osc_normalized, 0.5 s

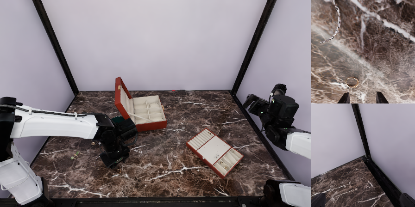R 354 -463 223, 93 -31 -18, -35 -90 -25, 96. L 160 159 43, 3 -4 -100, 66 -75 5, 35. Camera -166 5 652, 76 0 -65, -1 -100 0

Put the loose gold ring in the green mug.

[0.000, 0.000, 0.000, 0.000, 0.000, 0.000, -1.00, -0.086, 0.028, -0.016, 0.038, 0.062, -0.042, 0.27]
